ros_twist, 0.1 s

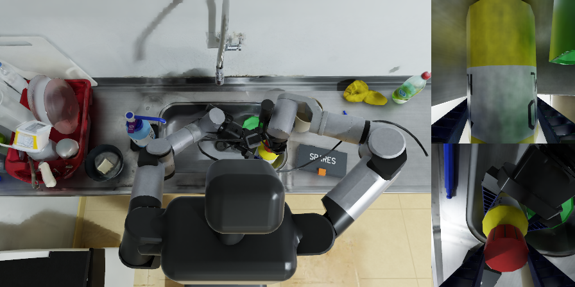R 332 -185 206, 0 0 -100, 97 24 0, 56. L 331 -189 113, -30 -84 -45, 94 -34 0, 88. Camera -18 29 1218, 33 0 -94, -1 -100 0

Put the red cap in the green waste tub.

right_twist: {linear: {x: 0.000, y: 0.000, z: 0.000}, angular: {x: -0.01, y: 0.01, z: -0.10}}
right_gripper: {position: 0.015}
left_twist: {linear: {x: 0.000, y: 0.000, z: 0.000}, angular: {x: 0.00, y: 0.00, z: 0.00}}
left_gripper: {position: 0.048}
